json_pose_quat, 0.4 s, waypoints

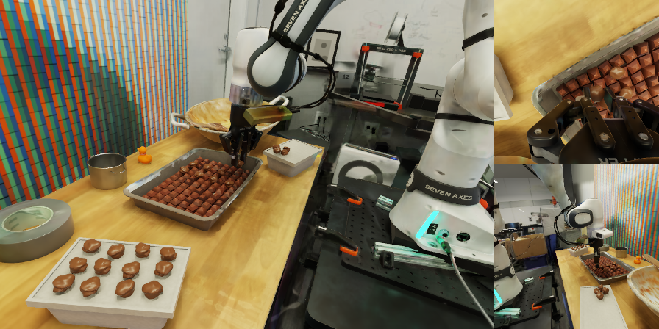R 485 17 81, 1 1 -100, 43 91 1, 24. Camera 194 665 417, 34 -83 -44, -90 -42 11
{"arm": {"position": [0.485, 0.017, 0.081], "rotation": [0.005, 0.218, 0.976, 0.006], "gripper": 0.024}}

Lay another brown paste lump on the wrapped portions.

{"arm": {"position": [0.488, 0.017, 0.040], "rotation": [0.000, 0.222, 0.975, 0.003], "gripper": 0.023}}
